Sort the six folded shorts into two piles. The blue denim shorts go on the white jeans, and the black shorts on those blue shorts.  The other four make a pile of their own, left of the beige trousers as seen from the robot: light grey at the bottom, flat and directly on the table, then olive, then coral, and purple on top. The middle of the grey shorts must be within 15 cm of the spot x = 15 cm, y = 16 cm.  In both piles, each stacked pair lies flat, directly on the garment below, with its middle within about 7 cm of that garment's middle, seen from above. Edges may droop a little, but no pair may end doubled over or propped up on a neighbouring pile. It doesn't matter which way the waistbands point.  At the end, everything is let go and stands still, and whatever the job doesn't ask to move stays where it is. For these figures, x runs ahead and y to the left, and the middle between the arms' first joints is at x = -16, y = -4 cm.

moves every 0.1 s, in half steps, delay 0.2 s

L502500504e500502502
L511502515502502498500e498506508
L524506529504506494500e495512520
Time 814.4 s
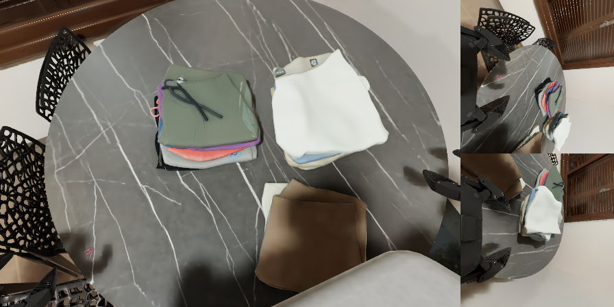C566 R618661323458558569586501552093e596654218 L404661270523557579596500472093e451643164

L537508546505512490500e492518530
L549508561507514488500e490522541
L562506576509518486500e489524549
L577504585509522486500e489526559
L591500593509526486500e486526569
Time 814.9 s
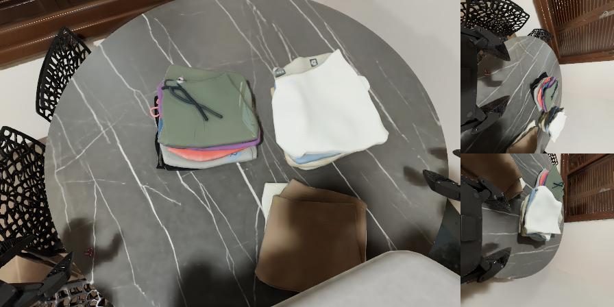C566 R618661323458558569586501552093e596654218 L413662280533552579593494465093e450647172

L606494600509530486500e485526577
L618488601507534486500e483522585
L630482600507536488500e483518591
L639478596506538494500e484514595
L649474589506542498500e486508599
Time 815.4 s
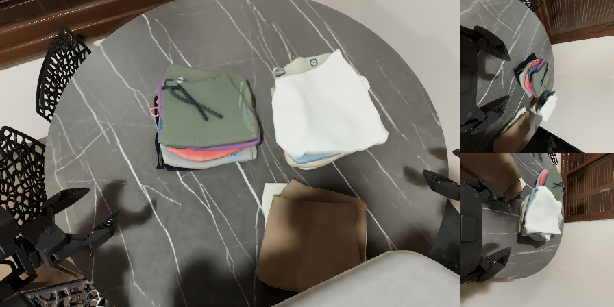C566 R618661323458558569586501552093e596654218 L438661303557542571581487443093e446652190

L654472579506544500500e484500603
L652474565504546506500e484492605
L649480553501546512500e486484605
L644482540501544518500e486478605
L633492528501542522500e486470599
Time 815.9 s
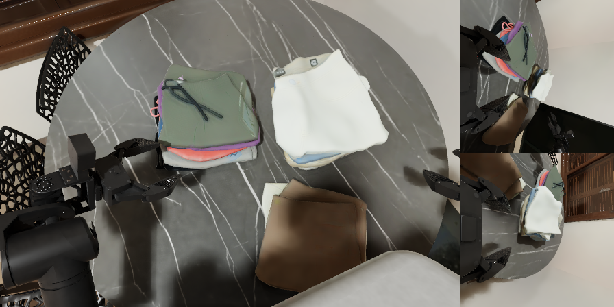C566 R618661323458558569586501552093e596654218 L474655323578540548555491417093e443653214

L619502517500542528500e484464595
L600514510500538534500e485458591
L578524507500534538500e485452587
L556534503500530540500e485448579
L532540506499526544500e486444573
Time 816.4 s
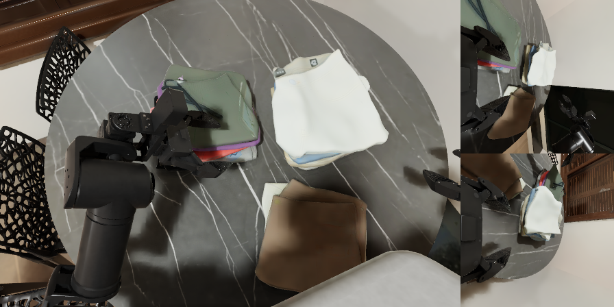C566 R618661323458558569586501552093e596654218 L504656328578559520525500403093e439645238

L510544507499522546500e486442567
L487544511501518546500e486440561
L467544514501514546500e485442551
L451540519501510546500e487442547
L441534523503506546500e488444541
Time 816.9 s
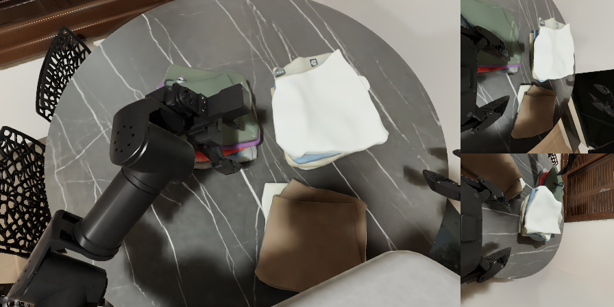C566 R618661323458558569586501552093e596654218 L508666330554584507504506400093e436631255

L430528526504504542500e486446533
L426522524504502538500e486450527
L422516526504500536500e489456523
L429510522502498532500e491460519
L435506520502498526500e493466516
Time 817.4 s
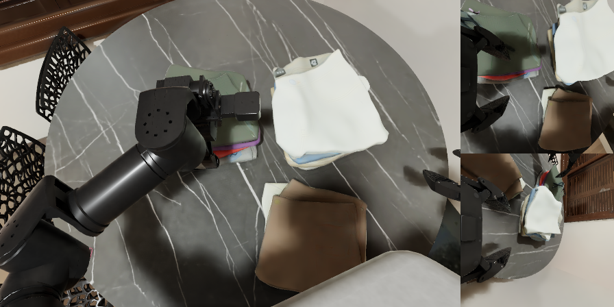C566 R618661323458558569586501552093e596654218 L492673336521598508497509400093e433618264

L445502517503498520500e491474510
L457500512501498516500e496480508
L473500508499498510500e498488506
L488500503e498494502
L496500500
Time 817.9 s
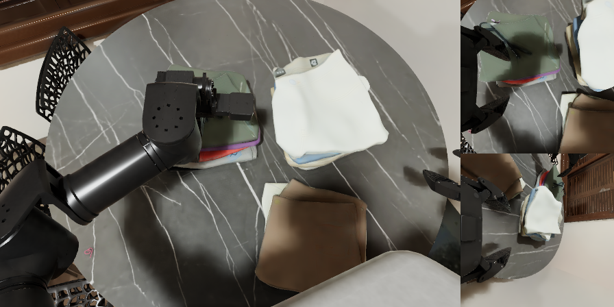C566 R618661323458558569586501552093e596654218 L479674340502600510496510401093e431612267

hold
hold
hold
L498502502500498500480
L496504502500498500480
L496506504500496500484
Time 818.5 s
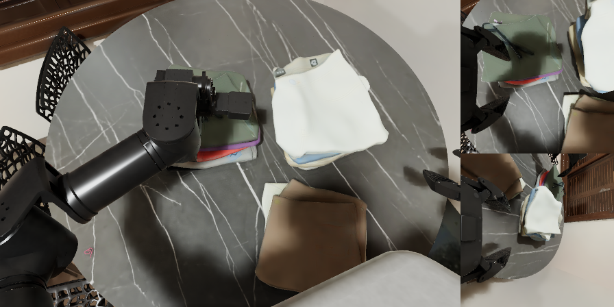C566 R618661323458558569586501552093e596654218 L478674341501600510497510401091e431611267

L496508504500496500493
L498508502e496482506
L500506502500498500480e494478508
L492502508502496502480
L492504506502496500484
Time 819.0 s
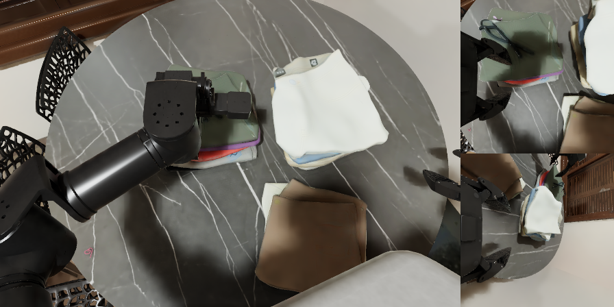C566 R618661323458558569586501552093e596654218 L478675341501600509499509400072e431610268

L494508504500496500494
L496506502
L498506502500498500493
L502508502500498500493e500488504
L502510502500498500494e500488504
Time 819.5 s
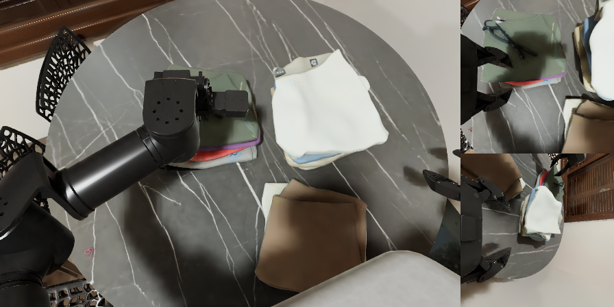C566 R618661323458558569586501552093e596654218 L476676342500600510502510400053e431608268

L496506504
L498504502
L500506502
L500510500
L502512500
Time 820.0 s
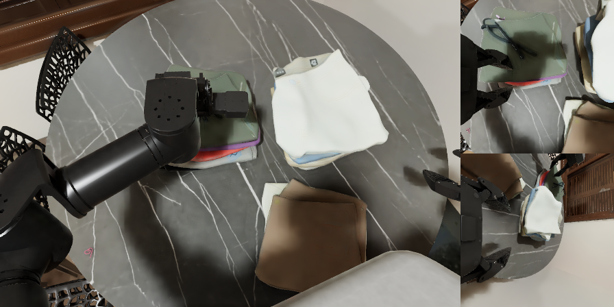C566 R618661323458558569586501552093e596654218 L476677342500600510503510401047e431607269

L500500500
L500500500
hold
hold
hold
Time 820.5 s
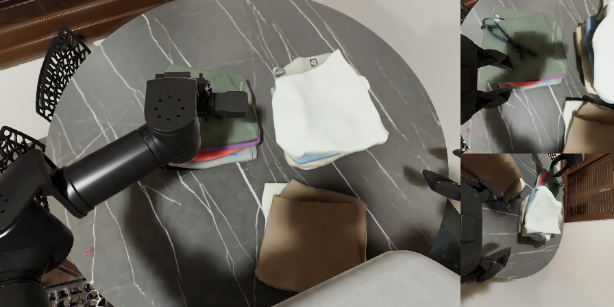C566 R618661323458558569586501552093e596654218 L476678342500600510503510401047e431607269

L500500500500500500460
L500498500500500500460
L500498498500500500462
L500500502502500500481
L498500504502500500492
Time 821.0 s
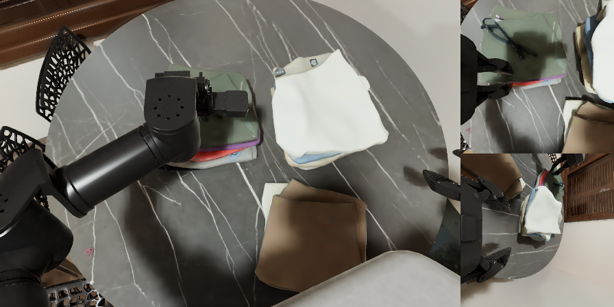C566 R618661323458558569586501552093e596654218 L476677342500600509503509400015e431607269

L498500504502500500492
L498500504502500500492
L498502504
L498502502
hold
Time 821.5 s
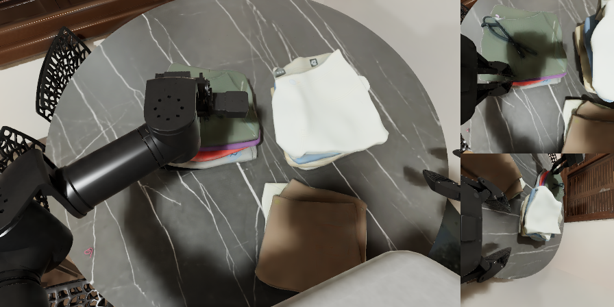C566 R618661323458558569586501552093e596654218 L477677342501600509503509400010e431607269

L500500500
hold
hold
hold
hold
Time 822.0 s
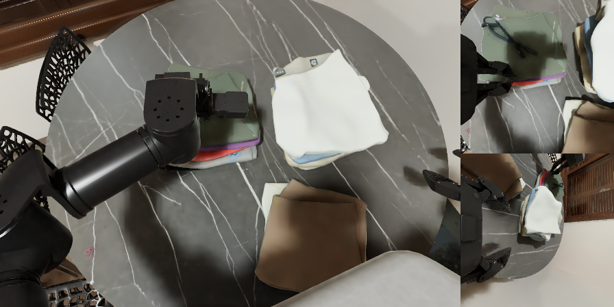C566 R618661323458558569586501552093e596654218 L477677342501600510503510401010e431607268

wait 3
L496498504e500500500
L485490517502500498492e496500498
L466480534504498496492e490502493
L443470551506496496492e486502491
L420464559508496496492e483502489
L394462560508494496492e477502485
L371462555506490496492e473502482
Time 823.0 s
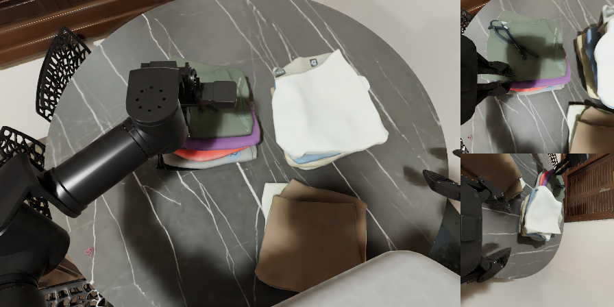C566 R618661323458558569586501552093e596654218 L470673349502599514502514401010e429608267

L349464543506490498492e471502480
L334470526504490500492e469504476
L323480506500490500492e467502476
L321492485496488500492e467502474
L322500466494488502492e467500474
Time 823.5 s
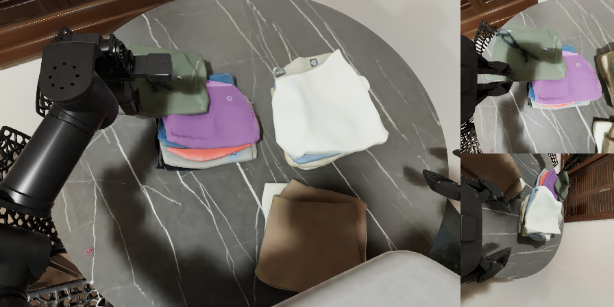C566 R618661323458558569586501552093e596654218 L436665360502598519505519402010e422609262

L337508446492492502492e470502472
L356514435490494499492e472502472
L372518430490494497492e475500475
L394518432490494497492e477498479
L417516439492496498492e481498481
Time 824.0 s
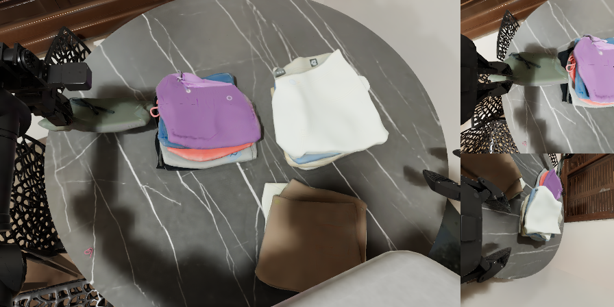C566 R618661323458558569586501552093e596654218 L395667350498599514510514401009e415609256

L443512453494498498492e487498487
L468506468e492500494
L487502485e498498498
L498498496
hold
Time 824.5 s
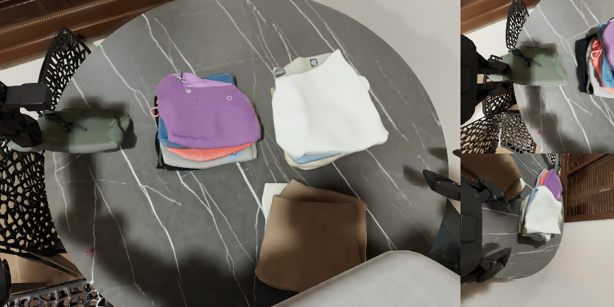C566 R618661323458558569586501552093e596654218 L380670338499600509512509401009e411610252

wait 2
L500514494e500504498
L501554478e495524478
L503602456e491548453
L506634434e490560433
L509636422e488558425
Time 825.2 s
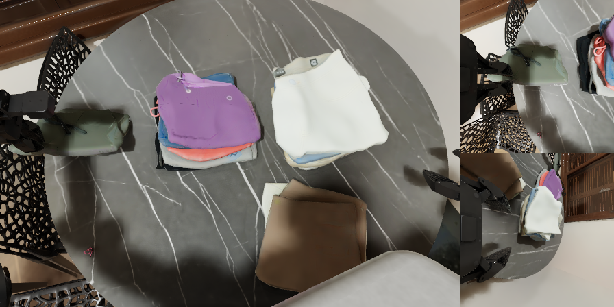C566 R618661323458558569586501552092e596654218 L380674337499600509512509401009e411612250

L512612425e490544429
L509572444e493526451
L504530474e497510482
L500506494
hold
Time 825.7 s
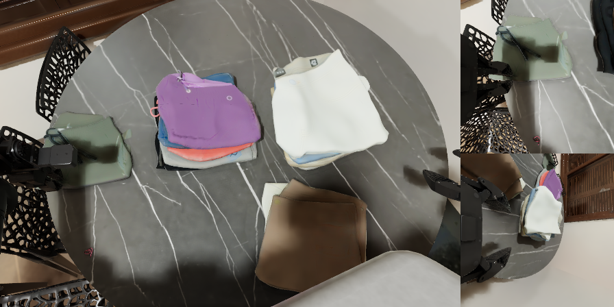C566 R618661323458558569586501552092e596654218 L381702321499600508512509401009e408624234

hold
hold
L500498500498500498520
L500496500498500498520
L502490500500498500535
L504488500500500500525
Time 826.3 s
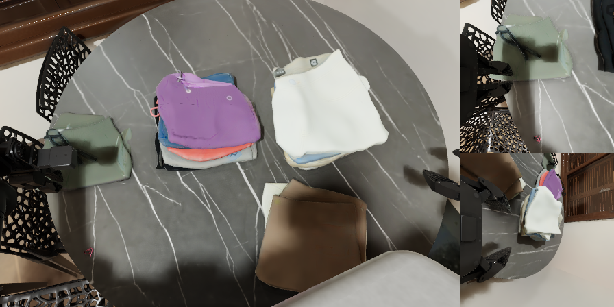C566 R618661323458558569586501552092e596654218 L381702321499600508512508401016e408624233

L528452498500500500516
L552418495500500500506
L566398502
L564400498
L540442500e484482491
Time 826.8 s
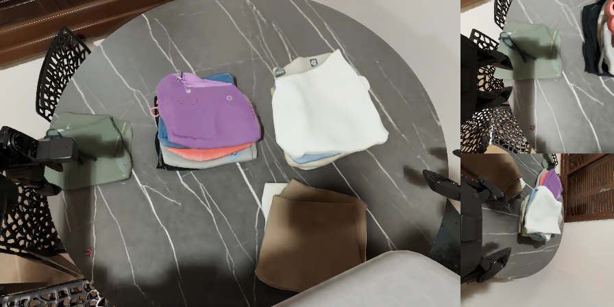C566 R618661323458558569586501552092e596654218 L388690320499600507513507401046e407624230

L514482503e488484497
hold
hold
hold
hold
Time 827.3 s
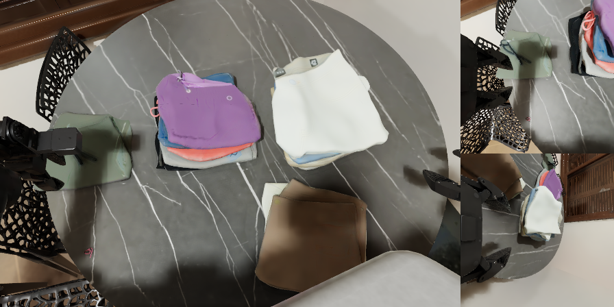C566 R618661323458558569586501552092e596654218 L394681320499600508512508401046e404622228

R490472495500500500460
R481444491500500500460
R477426491502498498460e550484493
R474426492502498498474e565478490
R477432489500498496489
R475434488
